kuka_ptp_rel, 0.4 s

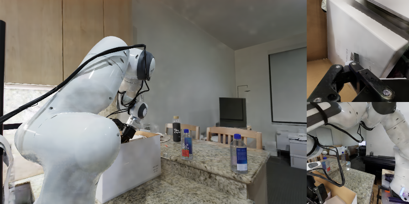R joints 15 33 27 -99 11 101 103, 363 404 180, -61 3 -79, 73 42 -54, 62. Camera -90 -342 455, 72 70 2, 70 -72 -3

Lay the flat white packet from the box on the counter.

PTP_REL {A1 -0.11, A2 -0.93, A3 0.18, A4 0.71, A5 0.21, A6 -1.77, A7 -0.07}
GRIP(22.3)
